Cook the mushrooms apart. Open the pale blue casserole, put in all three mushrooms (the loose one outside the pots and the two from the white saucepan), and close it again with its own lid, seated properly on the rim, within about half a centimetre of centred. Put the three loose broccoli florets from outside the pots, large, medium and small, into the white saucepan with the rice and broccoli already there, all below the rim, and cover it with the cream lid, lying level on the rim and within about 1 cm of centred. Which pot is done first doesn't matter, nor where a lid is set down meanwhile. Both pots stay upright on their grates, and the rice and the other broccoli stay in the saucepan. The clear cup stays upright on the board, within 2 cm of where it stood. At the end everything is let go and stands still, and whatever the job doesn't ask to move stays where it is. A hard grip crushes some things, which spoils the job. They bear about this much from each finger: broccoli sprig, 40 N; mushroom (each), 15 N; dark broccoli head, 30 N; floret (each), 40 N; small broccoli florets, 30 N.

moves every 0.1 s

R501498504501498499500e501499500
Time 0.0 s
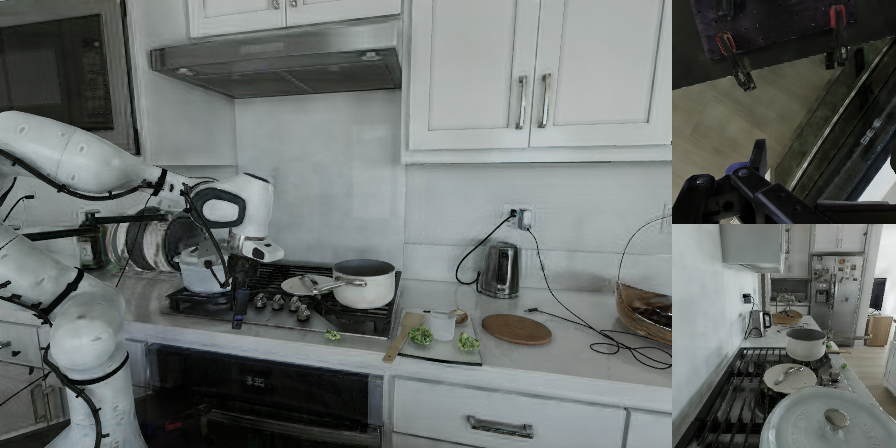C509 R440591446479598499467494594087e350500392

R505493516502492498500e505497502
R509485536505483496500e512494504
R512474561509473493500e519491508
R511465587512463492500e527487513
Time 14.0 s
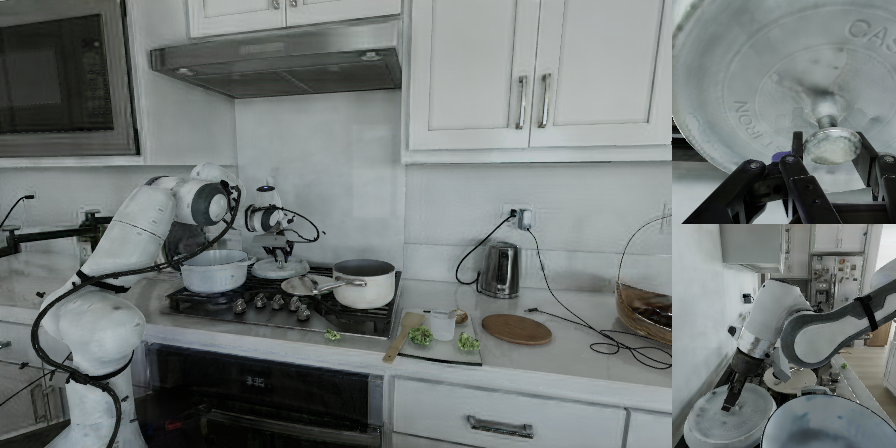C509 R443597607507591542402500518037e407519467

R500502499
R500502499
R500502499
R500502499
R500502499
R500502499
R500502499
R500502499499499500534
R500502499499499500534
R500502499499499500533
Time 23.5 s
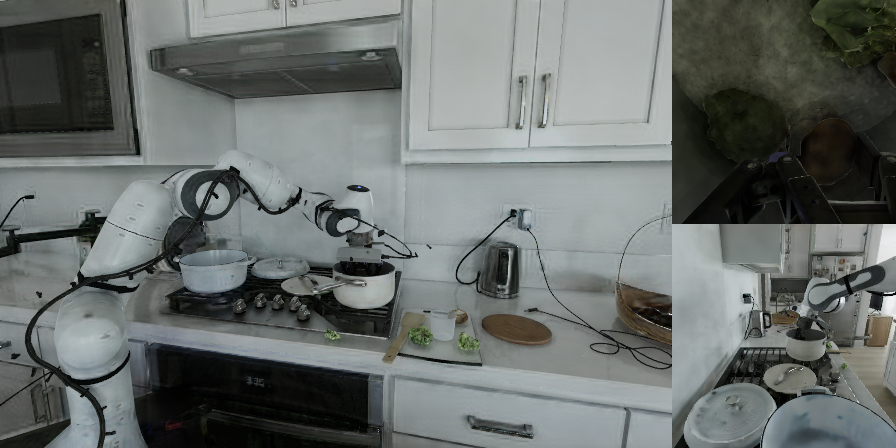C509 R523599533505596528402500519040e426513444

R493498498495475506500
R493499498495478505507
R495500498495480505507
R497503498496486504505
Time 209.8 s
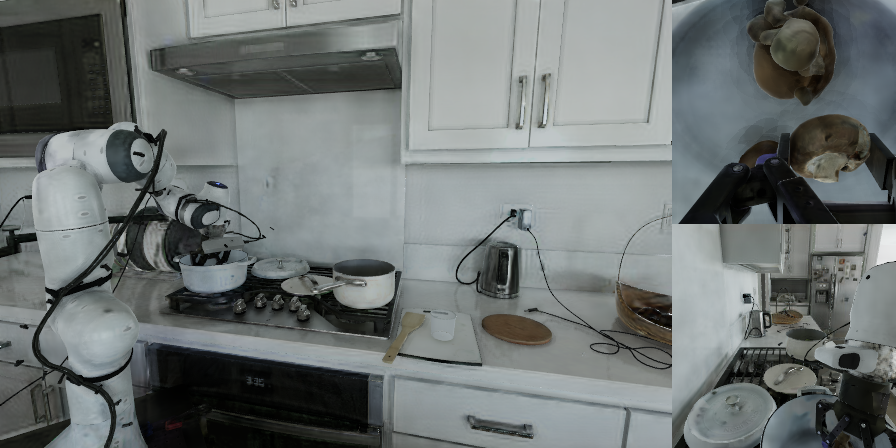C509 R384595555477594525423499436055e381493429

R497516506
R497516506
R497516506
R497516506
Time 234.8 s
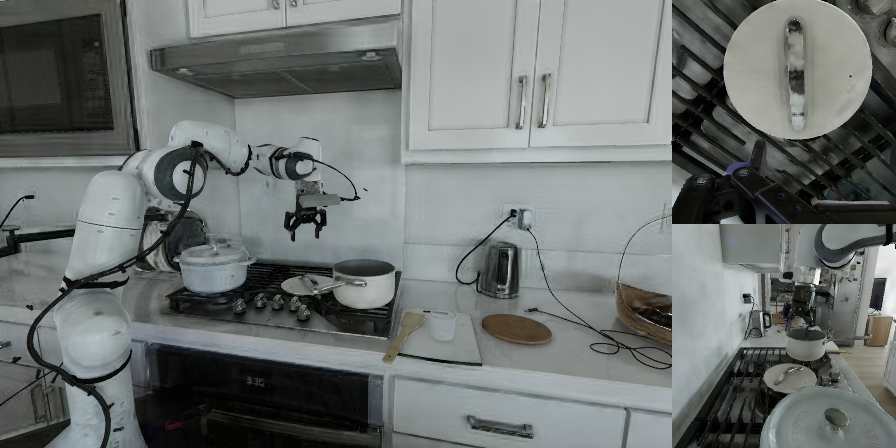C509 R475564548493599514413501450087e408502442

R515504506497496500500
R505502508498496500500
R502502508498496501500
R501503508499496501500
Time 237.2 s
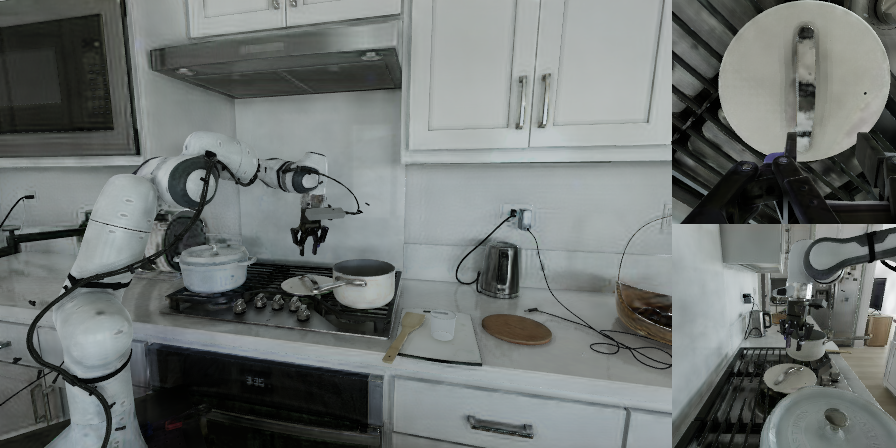C509 R476576550491599510416497446045e412506447

R501546510502499498500
R501537509
R501538509
R502540508502499498500
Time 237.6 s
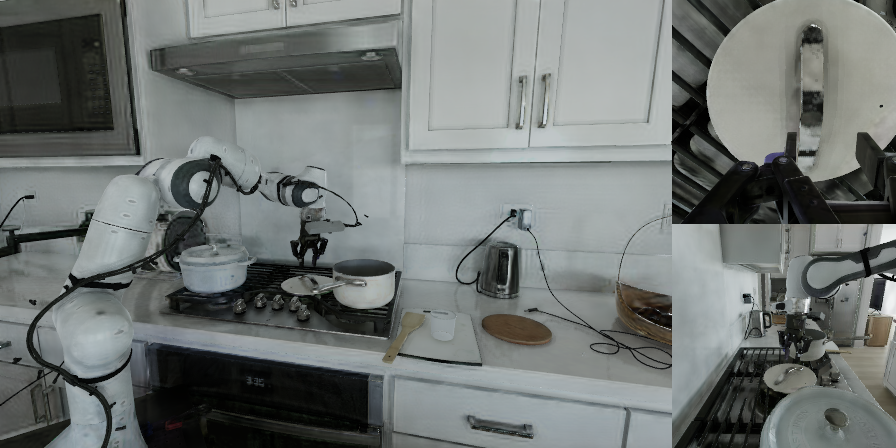C509 R476588551491599510416498445045e413507448

R503540507
R503539506
R503528505502500498460
R503516505502500498460
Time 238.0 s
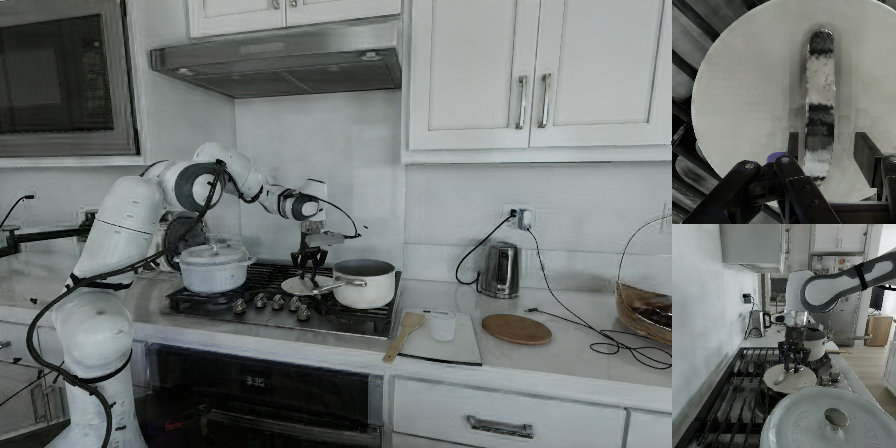C509 R476598552491599510417498445037e414508449

R503507505502500498463
R503502505502500498473
R503502504501500498483
R503502504501500499485
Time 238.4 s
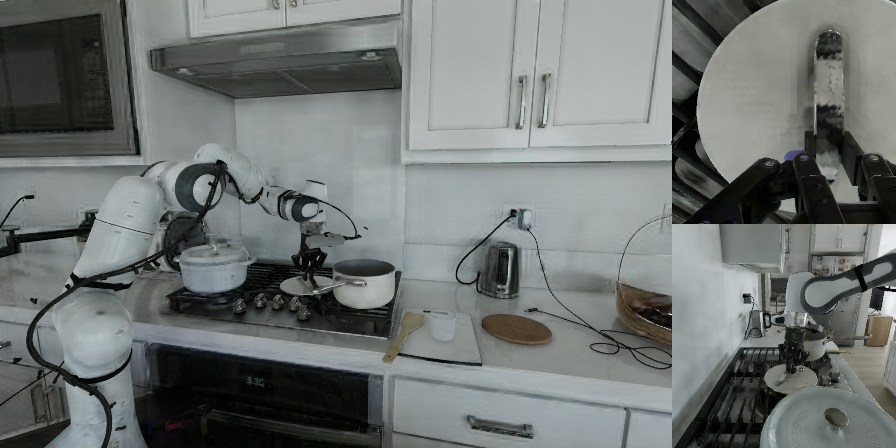C509 R476599552491599510417498445021e414509449

R503502504501500499485
R503502504501500499485
R502502504
R501502503
R501502502
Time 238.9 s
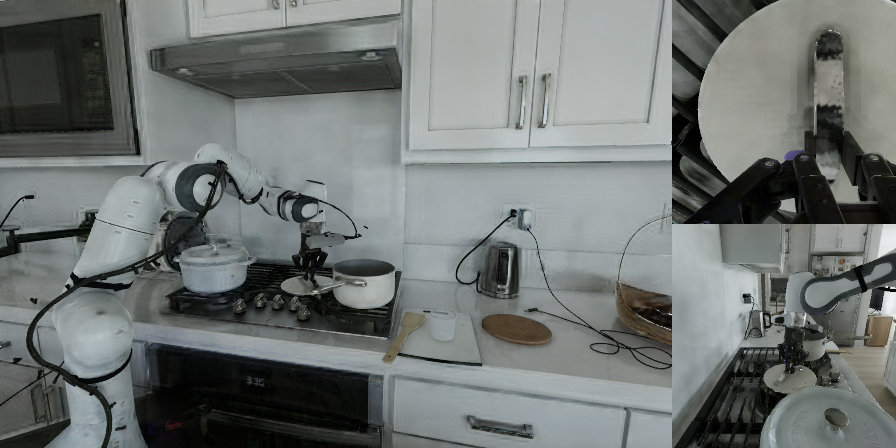C509 R476599553492599511417500445021e414509449

R500502501
R500493501
R500483501
R500464501
R500446500
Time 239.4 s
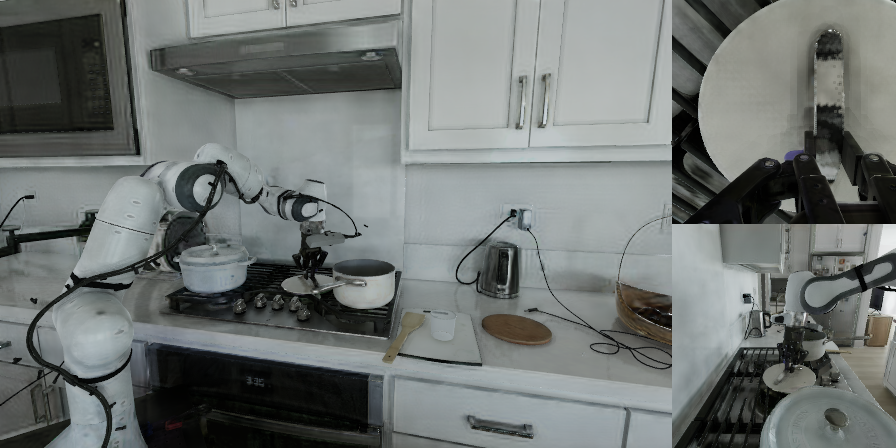C509 R477597553493599511417500444021e414509449

R499429499
R497419497
R496415495
R495415494
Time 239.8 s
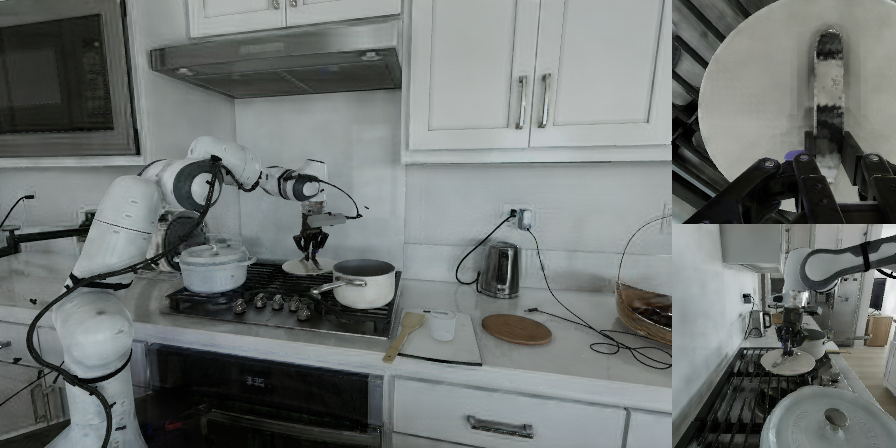C509 R478579554493599512418501443021e413508449

R495437494
R495459495
R494477495
R494486495
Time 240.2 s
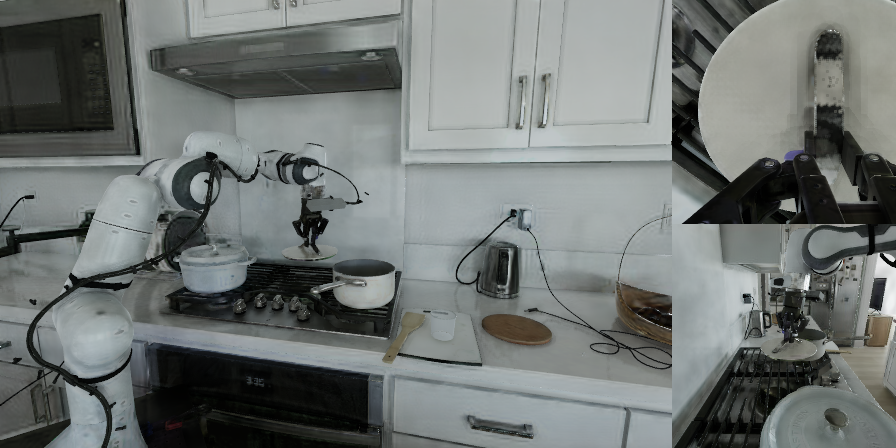C509 R478568554493599512417501444021e413507448

R495489496
R497492498
R498495499
R499498500
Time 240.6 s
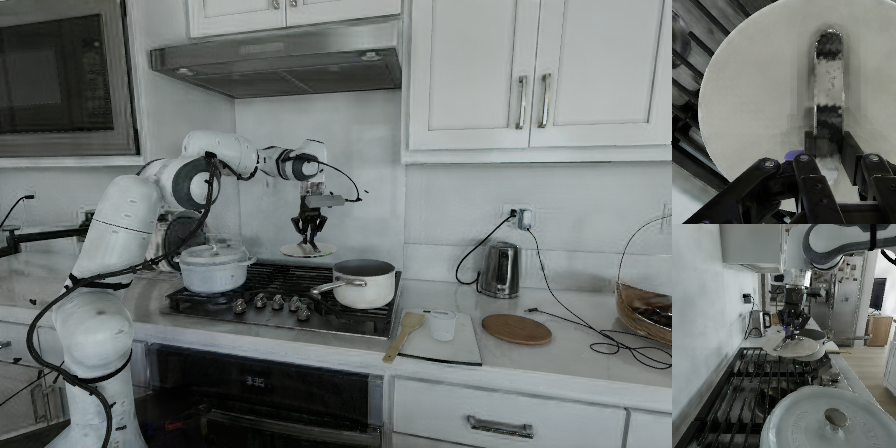C509 R477566553492599511417499445021e412507448

hold
hold
hold
R512501491500504500490
R524501482500508500490
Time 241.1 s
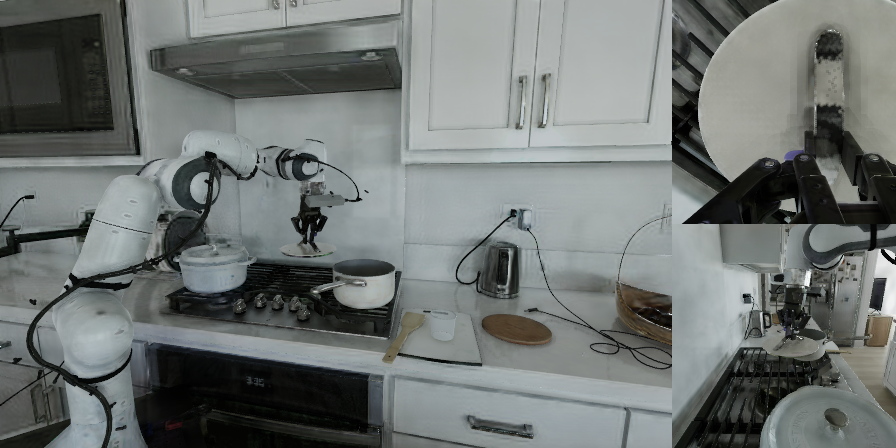C509 R477566552492599511416499446021e413507448

R536501474501512500490
R543500468501513500490
R544500467501514500490
R542499469502514500490
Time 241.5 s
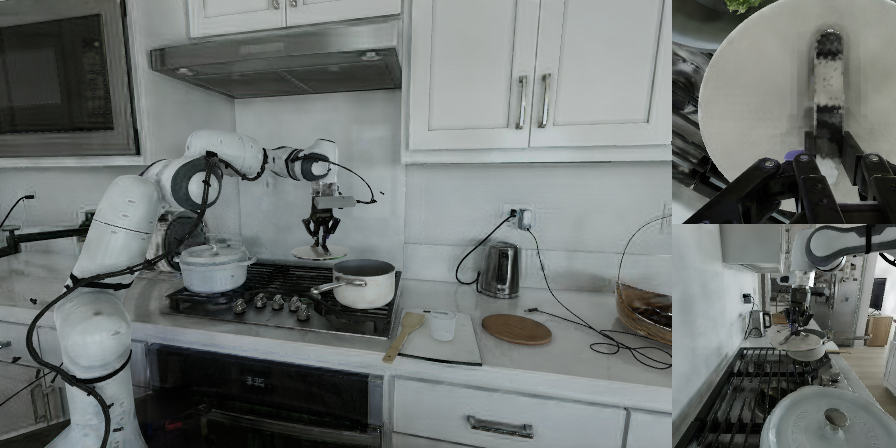C509 R488566545494599510410499456021e415507446

R539498471502515500490
R538498473503515500490
R539498474503515500490
R540498475503514500490
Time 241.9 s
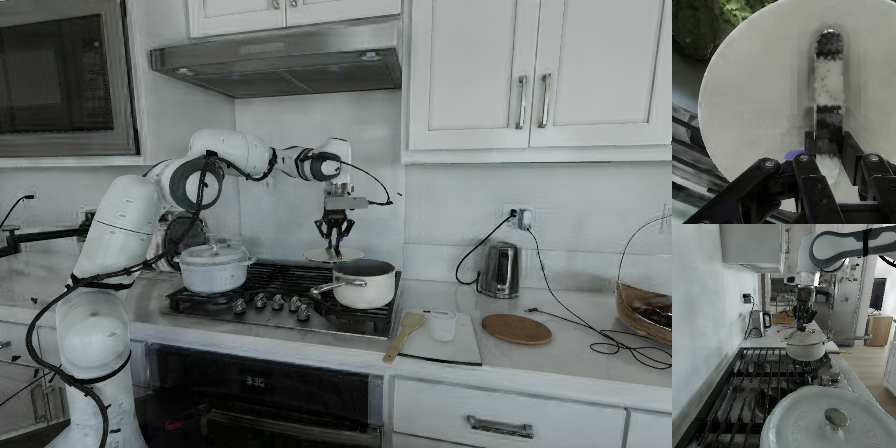C509 R499566535496599510405499469021e417508444

R541498476504514500490
R542499477504515500490
R542500478504514501490
R539500480504513501490
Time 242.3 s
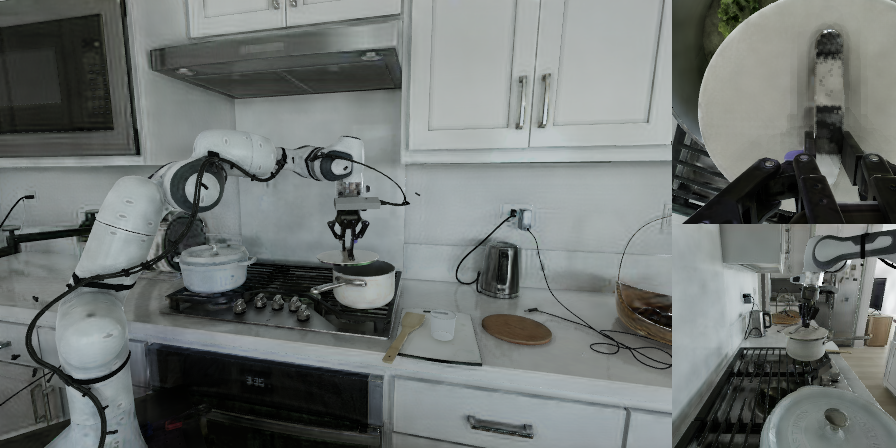C509 R512566524499600510401500485021e421509442

R535501484504511501490
R524500491504508501490
R518500494504505501490
R514500496504503502490
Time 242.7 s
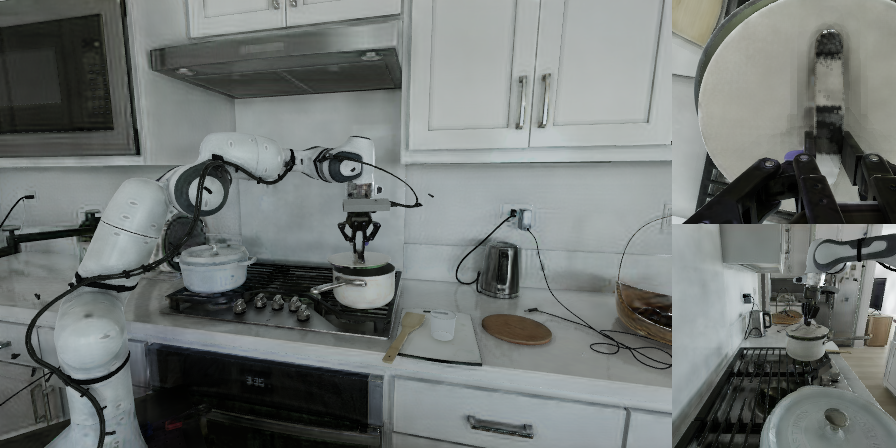C509 R520566520500599510400501492021e423511442

R513502496504502502490
R512504495504501502490
R509507497503500502490
R506508499503500502490
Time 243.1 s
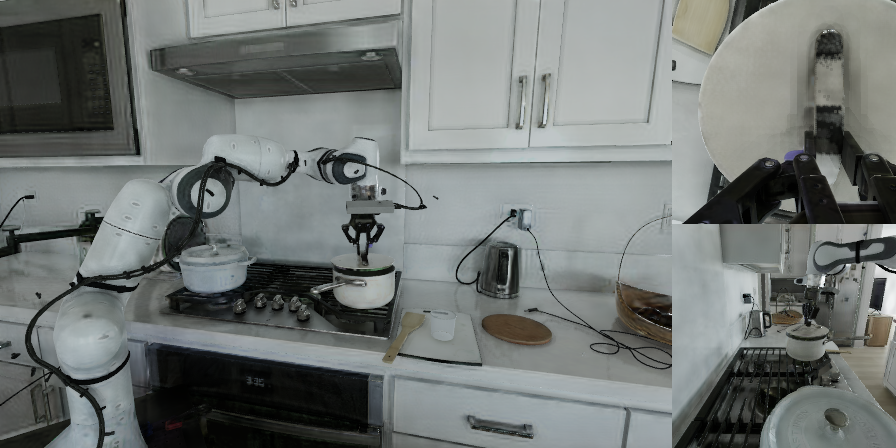C509 R522567518500599510400501494021e425512442

R504508501504499501490
R503508502504499501490
R503508502504499501490
R503509502504499500490
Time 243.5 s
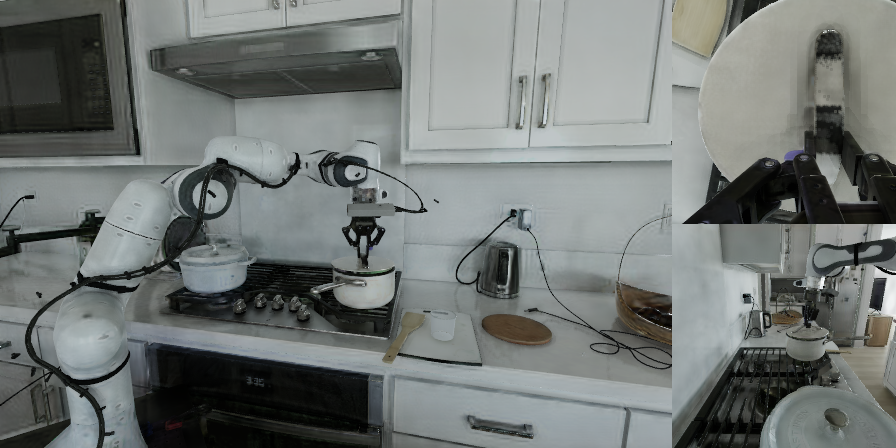C509 R523570518499600510400500494021e426512442

R503507502504499500490
R503505502504499500490
R503504501505499500490
R503504501505499500490
R503504501504499500490
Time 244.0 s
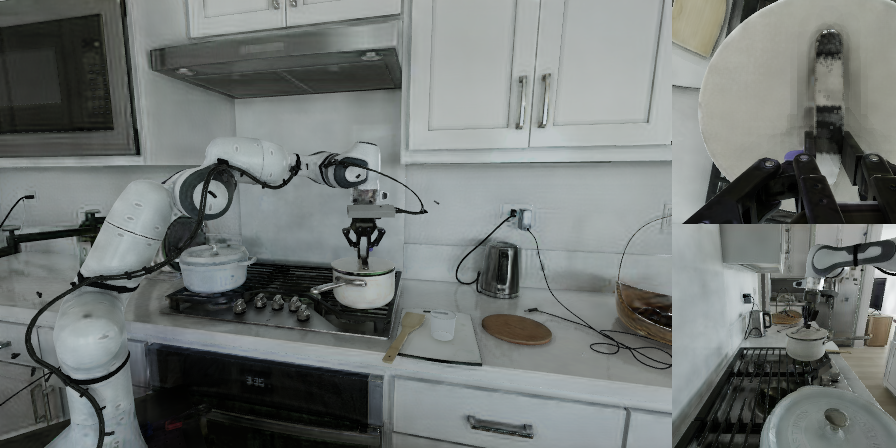C509 R523571518499599510400500494021e426513442

R502504501504499500490
R502503499503499500490
R501503499
hold
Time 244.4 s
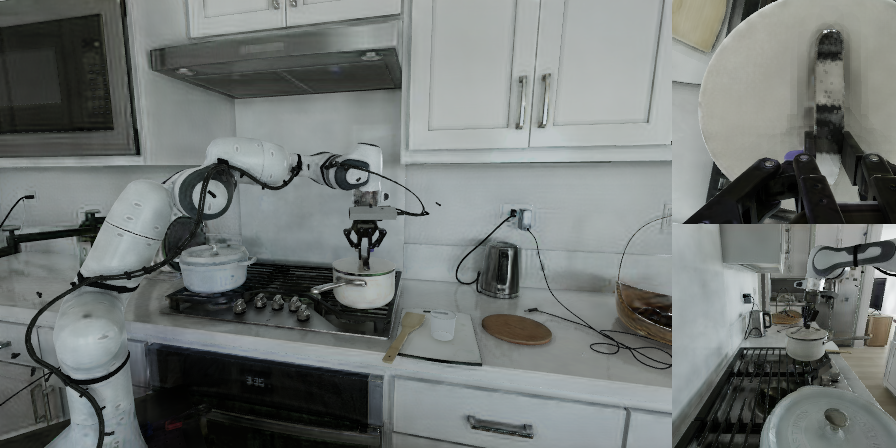C509 R524571518499599513400499494021e426512442

hold
hold
hold
hold
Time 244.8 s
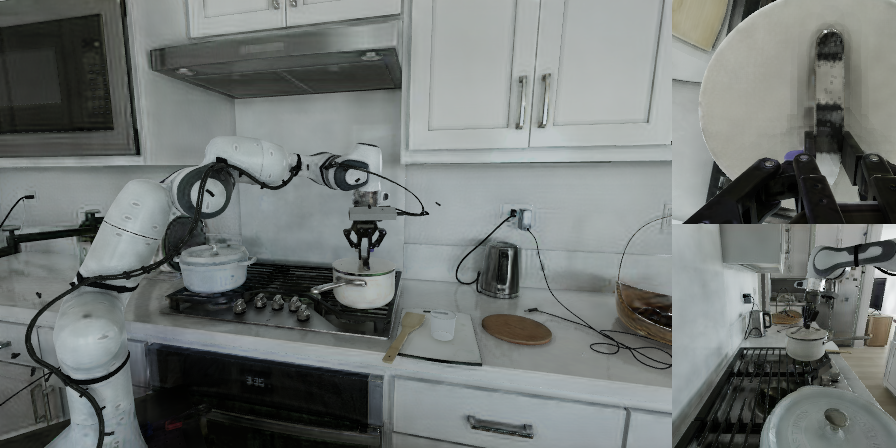C509 R524571518499599514400500494021e425512442

hold
R499501499500500500520
R499501499500500500520
R499500499500500500520
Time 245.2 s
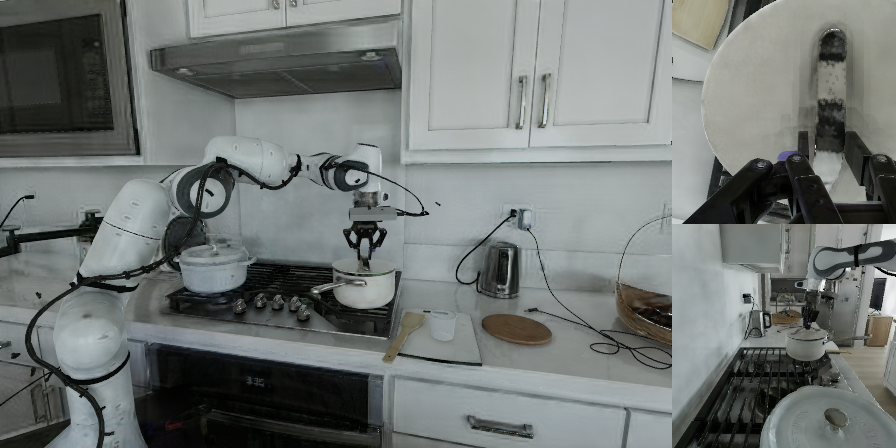C509 R524572519500599514400501493034e425512441

R498500499499500501511
R498499499
R498499499
R498499499
R498499499
R498499499
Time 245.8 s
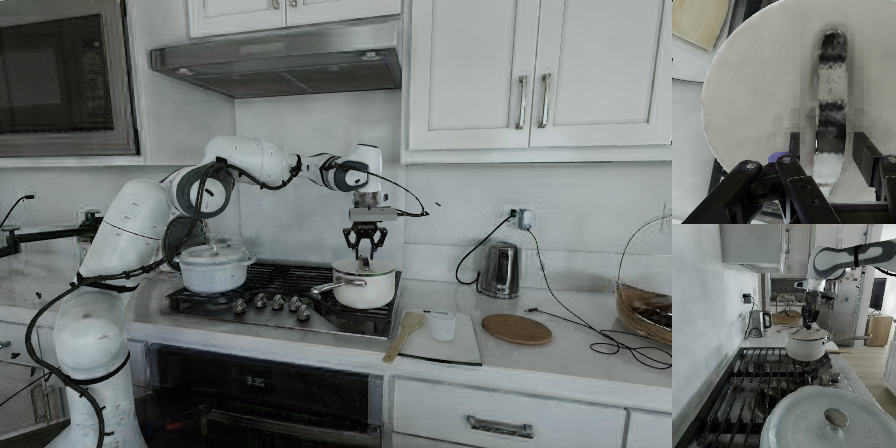C509 R524572518499599514400500493041e425512441

R498499499
hold
hold
R497482498500501500540
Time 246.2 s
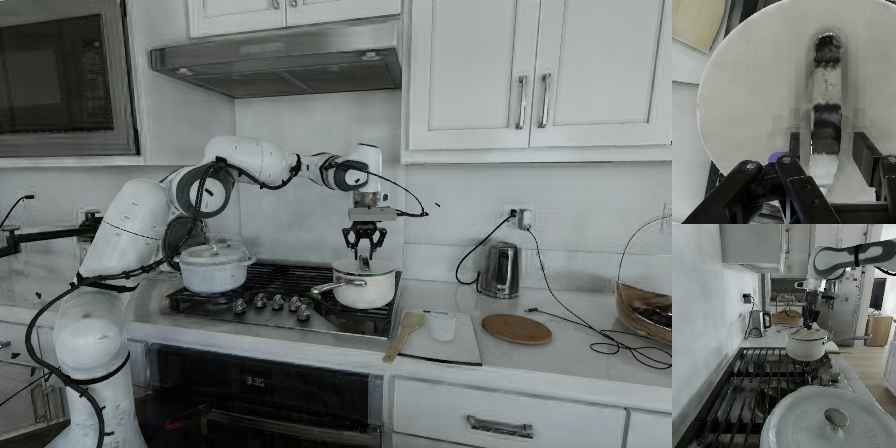C509 R523571518499599513400499493042e425511441

R493466495500501500540
R490451493500501499540
R488444491500501499534
R488442490500501499524
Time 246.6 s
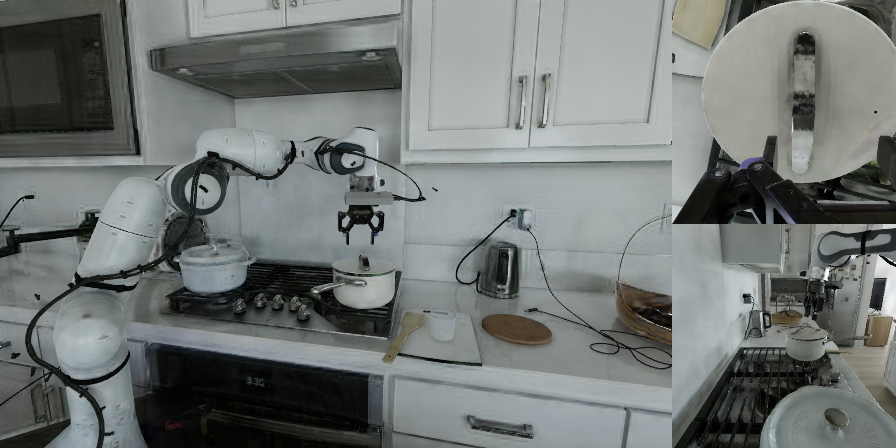C509 R519558516499599513400500492077e423509440

R489445491500502500515
R495464494500502500505
R501483498
R505498501
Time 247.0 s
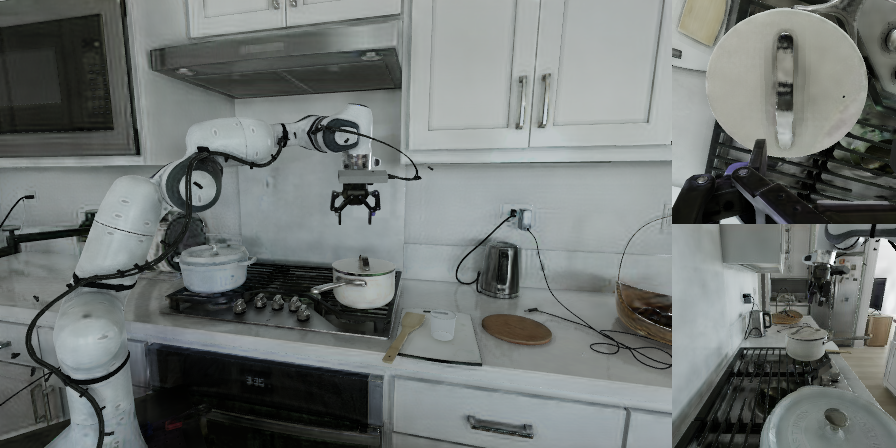C509 R516545513499599514400500492087e422508439

R506505502
R506505503
R506504503
R505502502
